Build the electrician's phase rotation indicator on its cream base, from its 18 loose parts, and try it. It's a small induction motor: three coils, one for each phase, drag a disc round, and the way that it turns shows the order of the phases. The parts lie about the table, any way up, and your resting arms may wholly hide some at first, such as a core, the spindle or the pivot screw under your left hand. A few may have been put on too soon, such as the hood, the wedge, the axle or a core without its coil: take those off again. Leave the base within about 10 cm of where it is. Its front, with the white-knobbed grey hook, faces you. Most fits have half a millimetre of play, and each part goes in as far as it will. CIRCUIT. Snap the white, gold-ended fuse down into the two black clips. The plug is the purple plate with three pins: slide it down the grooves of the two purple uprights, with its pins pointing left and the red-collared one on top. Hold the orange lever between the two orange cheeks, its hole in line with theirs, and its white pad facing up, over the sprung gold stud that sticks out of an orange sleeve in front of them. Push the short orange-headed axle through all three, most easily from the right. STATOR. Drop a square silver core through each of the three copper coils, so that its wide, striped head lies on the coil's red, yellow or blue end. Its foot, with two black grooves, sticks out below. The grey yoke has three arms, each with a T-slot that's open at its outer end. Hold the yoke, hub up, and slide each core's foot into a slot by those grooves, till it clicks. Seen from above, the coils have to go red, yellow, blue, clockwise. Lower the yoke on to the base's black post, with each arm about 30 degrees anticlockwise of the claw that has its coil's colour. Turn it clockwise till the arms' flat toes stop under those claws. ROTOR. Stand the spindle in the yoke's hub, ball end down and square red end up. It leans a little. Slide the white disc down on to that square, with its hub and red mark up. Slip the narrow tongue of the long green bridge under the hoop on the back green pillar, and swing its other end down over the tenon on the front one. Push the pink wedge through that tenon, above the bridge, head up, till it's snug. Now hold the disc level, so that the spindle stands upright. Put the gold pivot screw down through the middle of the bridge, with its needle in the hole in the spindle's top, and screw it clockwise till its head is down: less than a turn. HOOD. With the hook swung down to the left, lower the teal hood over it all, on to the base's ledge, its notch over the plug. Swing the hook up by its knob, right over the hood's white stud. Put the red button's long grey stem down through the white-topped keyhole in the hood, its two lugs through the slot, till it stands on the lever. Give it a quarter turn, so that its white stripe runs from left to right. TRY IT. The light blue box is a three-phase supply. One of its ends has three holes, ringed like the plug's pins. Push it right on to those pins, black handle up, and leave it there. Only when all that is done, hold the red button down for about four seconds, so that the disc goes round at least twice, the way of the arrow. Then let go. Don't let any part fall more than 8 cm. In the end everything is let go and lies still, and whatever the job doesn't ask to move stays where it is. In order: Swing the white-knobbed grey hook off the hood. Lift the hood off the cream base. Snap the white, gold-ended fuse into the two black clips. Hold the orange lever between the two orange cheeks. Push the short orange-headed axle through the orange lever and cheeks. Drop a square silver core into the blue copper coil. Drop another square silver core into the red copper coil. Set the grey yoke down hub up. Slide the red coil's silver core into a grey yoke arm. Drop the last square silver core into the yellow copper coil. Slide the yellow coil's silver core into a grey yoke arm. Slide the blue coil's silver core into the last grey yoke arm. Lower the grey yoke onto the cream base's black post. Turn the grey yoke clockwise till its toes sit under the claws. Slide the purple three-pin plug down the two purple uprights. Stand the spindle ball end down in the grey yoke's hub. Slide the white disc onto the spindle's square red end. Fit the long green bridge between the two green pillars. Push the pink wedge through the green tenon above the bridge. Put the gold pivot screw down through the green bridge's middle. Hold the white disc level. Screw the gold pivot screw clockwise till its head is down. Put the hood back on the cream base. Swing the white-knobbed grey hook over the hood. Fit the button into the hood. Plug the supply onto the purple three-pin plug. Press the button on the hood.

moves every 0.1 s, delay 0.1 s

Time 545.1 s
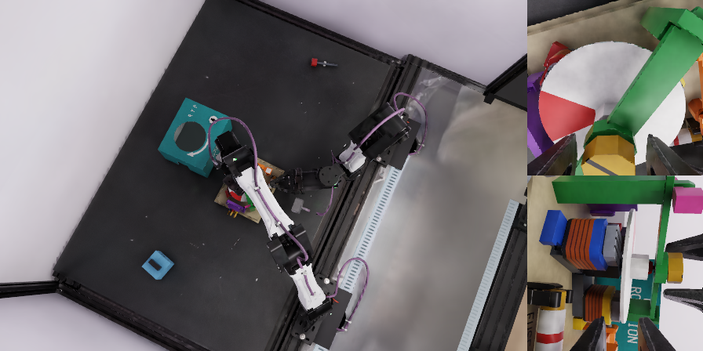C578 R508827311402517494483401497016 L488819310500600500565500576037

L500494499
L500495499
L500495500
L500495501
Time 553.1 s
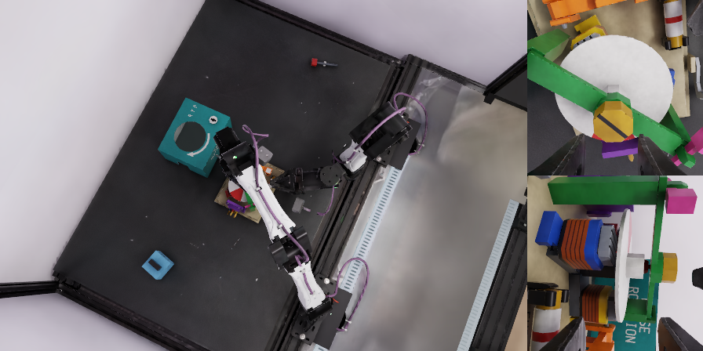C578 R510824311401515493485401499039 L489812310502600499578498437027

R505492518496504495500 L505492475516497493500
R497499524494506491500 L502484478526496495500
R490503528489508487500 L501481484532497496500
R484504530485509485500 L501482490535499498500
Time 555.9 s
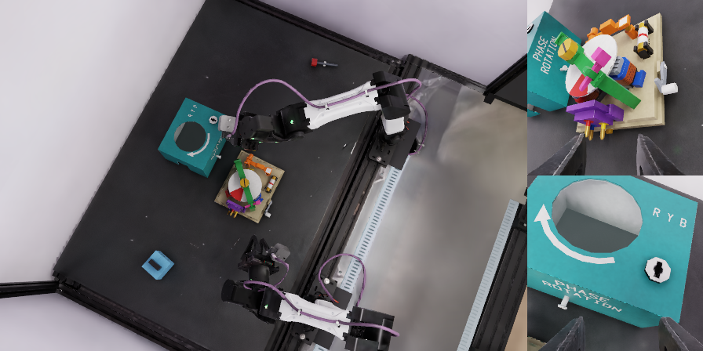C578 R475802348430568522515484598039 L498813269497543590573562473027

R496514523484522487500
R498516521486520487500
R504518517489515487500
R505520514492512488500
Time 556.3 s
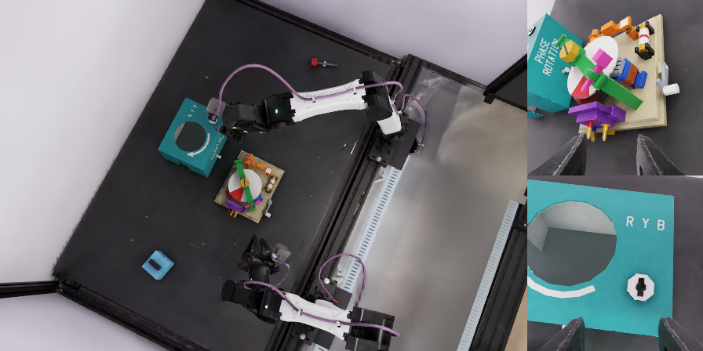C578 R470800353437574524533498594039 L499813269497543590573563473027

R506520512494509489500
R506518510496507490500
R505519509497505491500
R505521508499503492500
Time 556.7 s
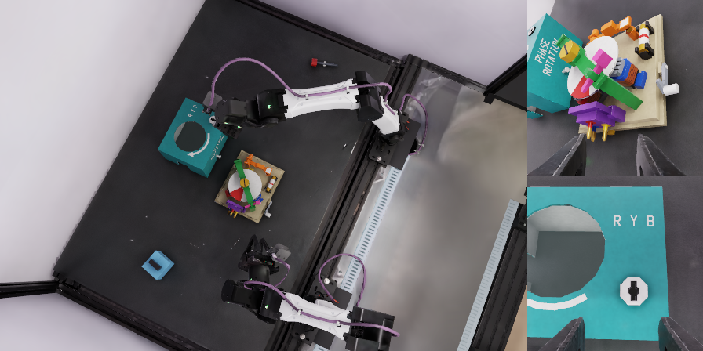C578 R469802355441577524539501592039 L499813269497543590573563473027

R503522507499502493500
R502522507500501493500
R501522507500501494500
R501519507500501494500
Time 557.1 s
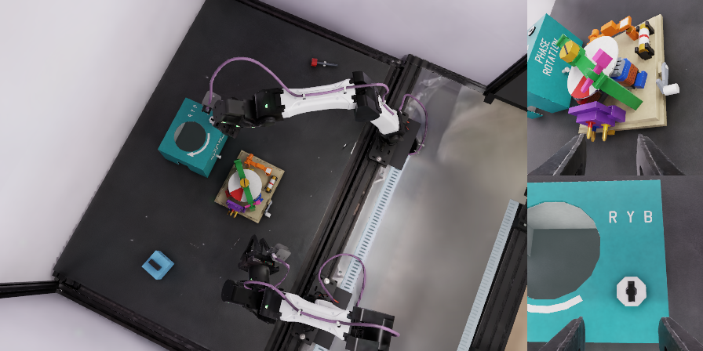C578 R468804356443579524540501592039 L499813269497543590573563473027

R502515506500501495500
R502512505501501496500
R502511505501501496500
R502511505501501496500
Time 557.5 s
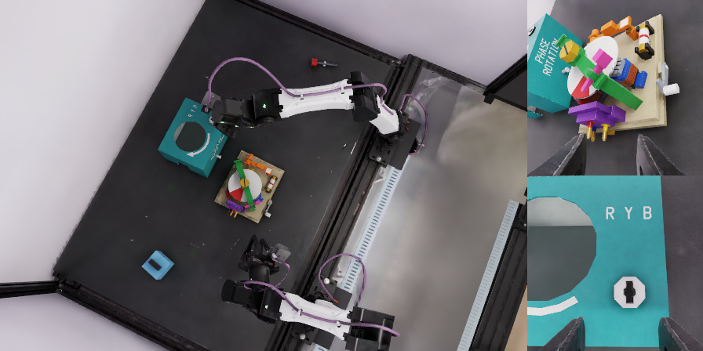C578 R468805356444579524540501592039 L499813269497543590573563473027

R502511504501501496500
R503510504501501496500
R504508504501501496500
R504504503
R503500502
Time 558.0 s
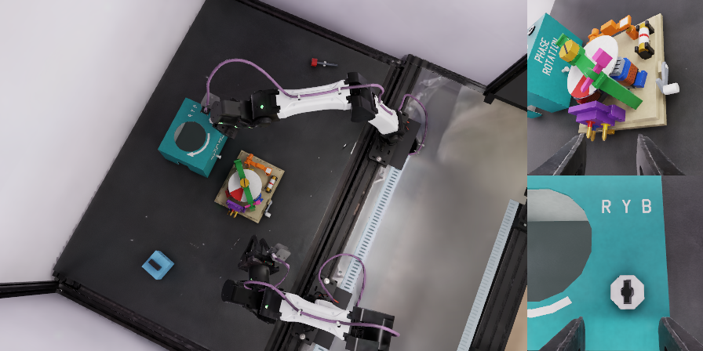C578 R468808357447581524541500591039 L498813269497543590573563473027

R502499501
hold
hold
hold
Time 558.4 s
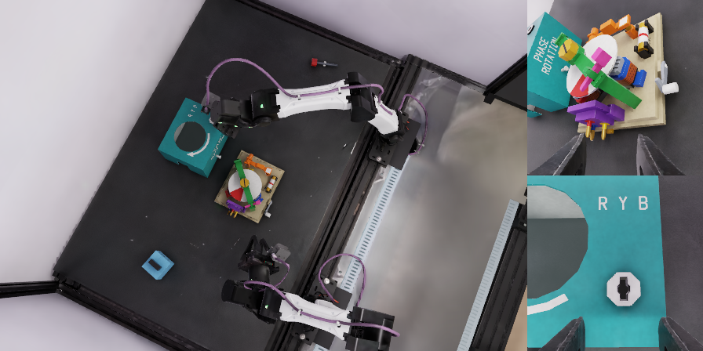C578 R469808357447581524541499591039 L499813269497543590573562473027

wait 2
R495506504
R492511506
R491511506
R490511506
R488506505500500503500
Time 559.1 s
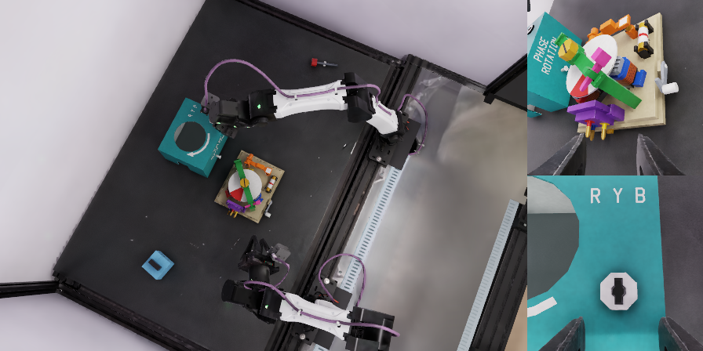C578 R469813359450583525542498591039 L499813269497543590573562473027

R487502503500499505500
R487501503500499505500
R487502503500499504500
R487505502500499503500
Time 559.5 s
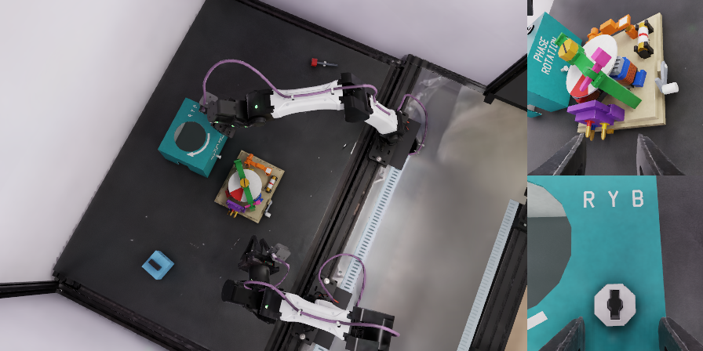C578 R467814360449582525543498590039 L499813269497543590573562473027

R488507502
R489503501500498503500
R491499501500498503500
R492495500500498504500
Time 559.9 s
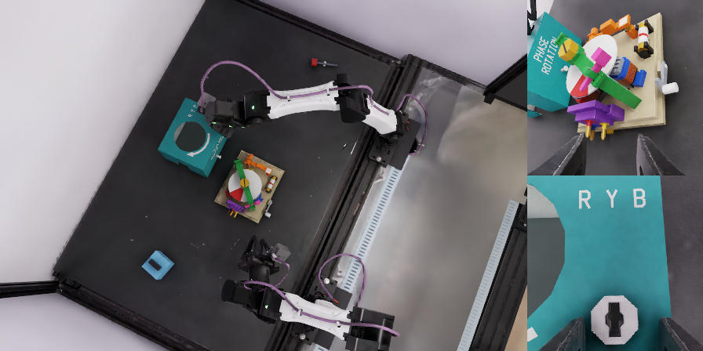C578 R465817361450583526543498590039 L499813269497543590573562473027

R493496499500498503500
R493496499500498503500
R494497499500498503500
R494497499500498502500
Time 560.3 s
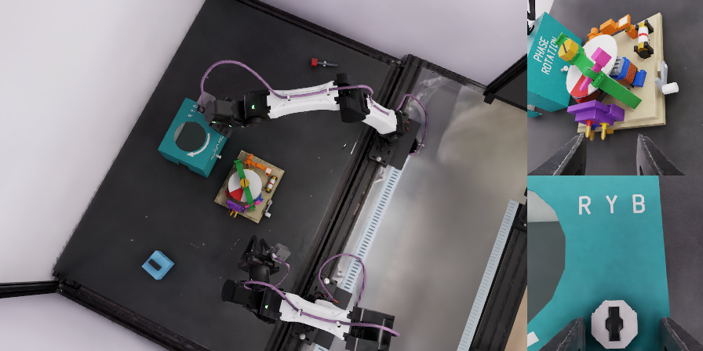C578 R465816361449582526543499590039 L499813269497543590573562473027

R496498499
R498499499
hold
hold
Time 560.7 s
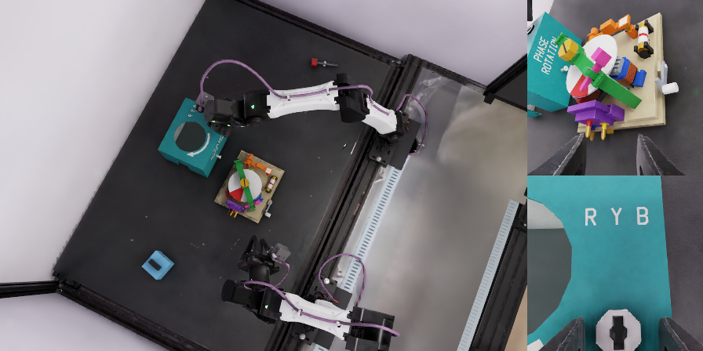C578 R463815361447581526542499591039 L499813269497543590573562473027

hold
hold
hold
hold
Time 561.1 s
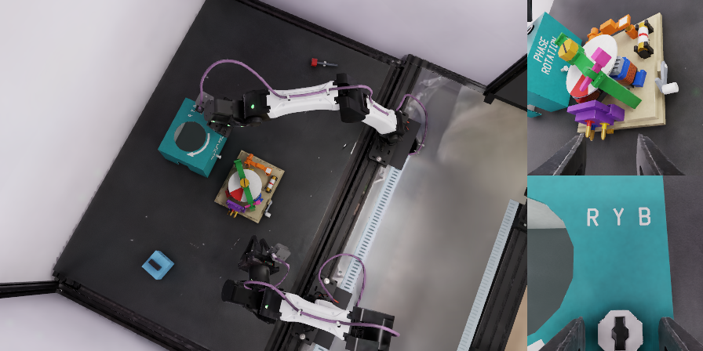C578 R463815361447581525542499591039 L499813269497543590573562473027

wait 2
R501502500
R501503500
R501505500
R501506500
R501507500
R501508500
R502508500
R502509500
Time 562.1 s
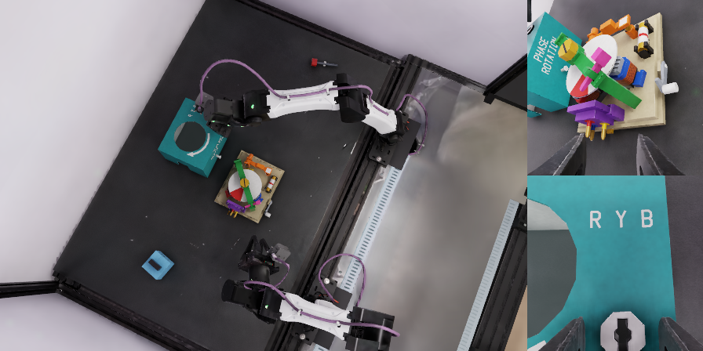C578 R463815360446581525542500591039 L499813269497543590573562473027

R503509500
R503510500
R503510500
R504509500
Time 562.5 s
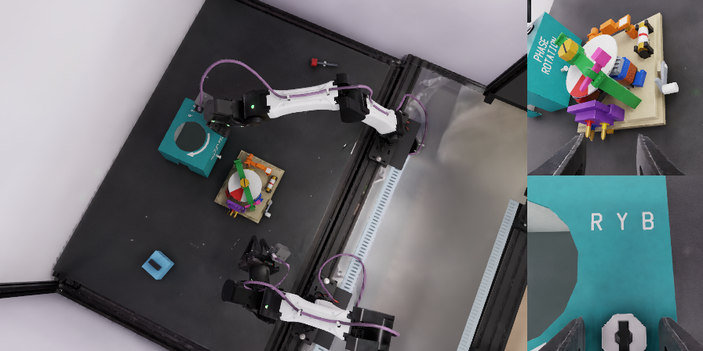C578 R463815360446580525542500591039 L499813269497543590573562473027

R503507500
R502503500
R502502500
R500500500
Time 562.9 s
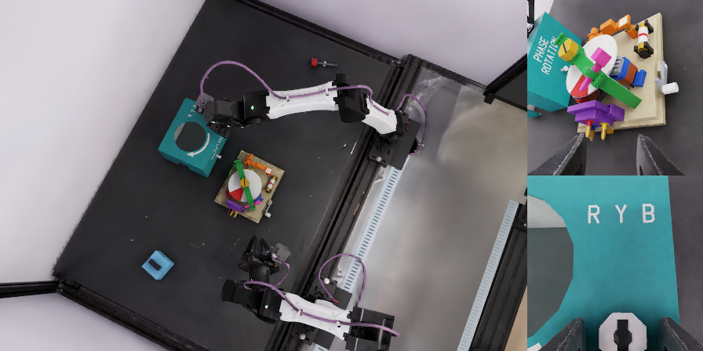C578 R463817360446581525542500591039 L499813269497543590573562473027

R500500500500500500500
hold
hold
R500500500500500500461
R500500500500500500461
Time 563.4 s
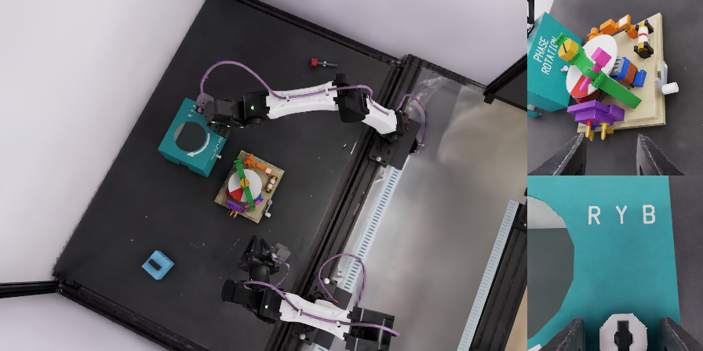C578 R463817360446581525542500591032 L499813269497543590573562473027

R501500500500500500477
R501500500500500500476
R501500500500500500476
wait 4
R501495500
R501490500
R501485500
R501480500
R502473497
R502467495
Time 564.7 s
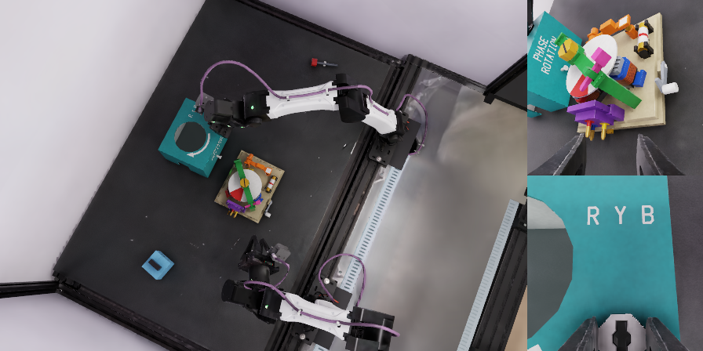C578 R463816360447581525542499591025 L499813269497543590573562473027

R501462493
R499457492500499504490
R496460494500500505490
R494466495500500506490
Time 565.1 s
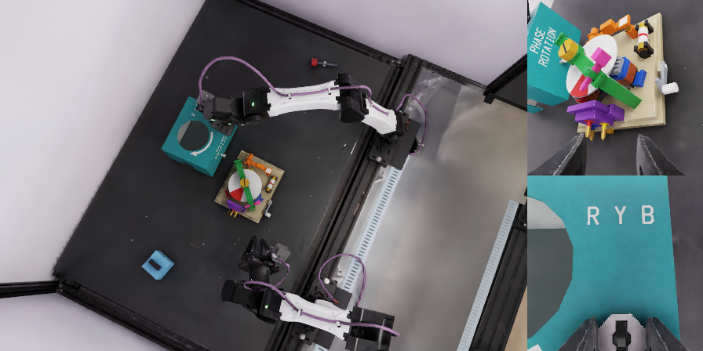C578 R466812361451584525542497591025 L499813269497543590573562473027

R493473495500500506490
R493478495500500506490
R492477495500500507490
R491474495500500508490
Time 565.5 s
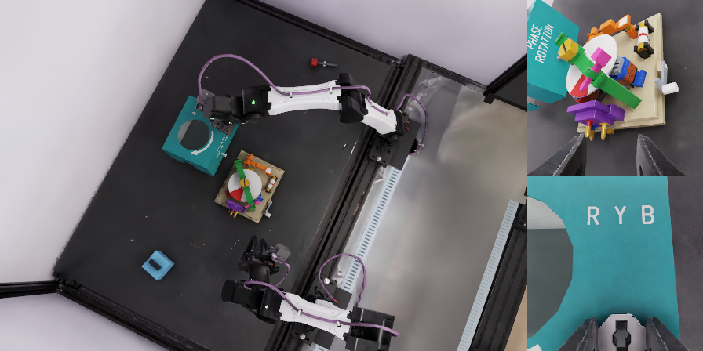C578 R466811361453584525541497591025 L499813269497543590573562473027

R491474495500500508490
R492478495500500507490
R496486496500500505490
R498492498
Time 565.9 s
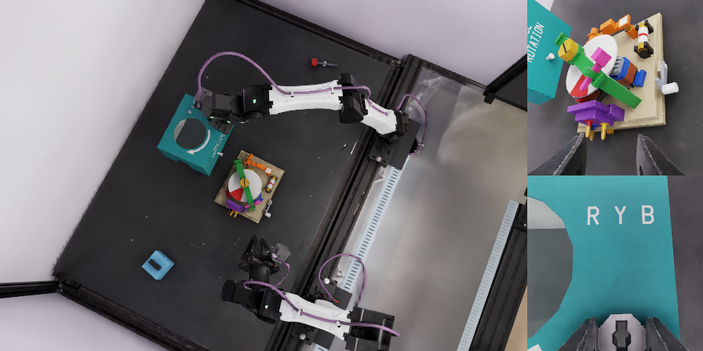C578 R464806360448582524541499591025 L499813269497543590573562473027

R499495501
R499495502
R499495502
R500495502
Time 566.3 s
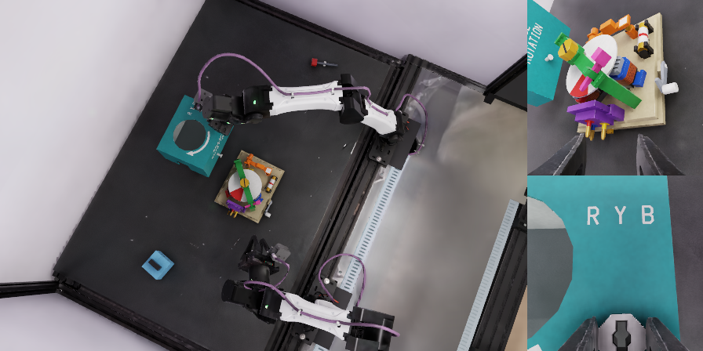C578 R464806359448582524541499591025 L499813269497543590573562473027

R500496502
R501497502
R502497502
R503498502
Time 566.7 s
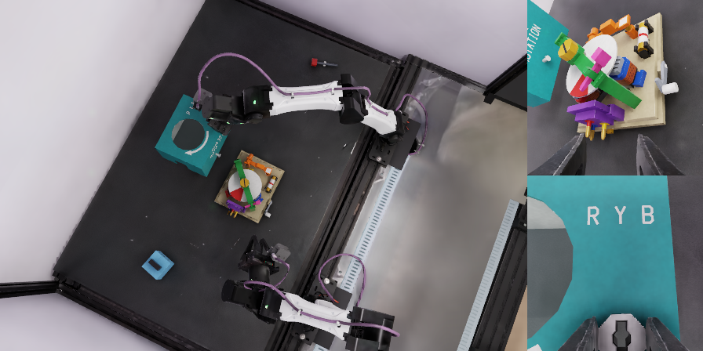C578 R463806359447581524541500591025 L499813269497543590573562473027

R503498501
R502497501
R501497501
hold
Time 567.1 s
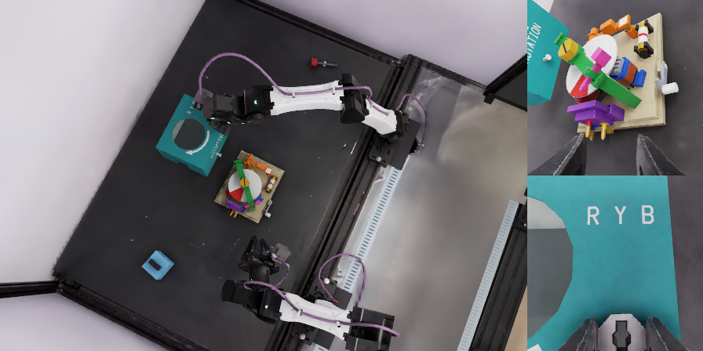C578 R464805359447581525541500591025 L499813269497543590573562473027

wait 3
R505493500
R510484499
R518470498
R526460497
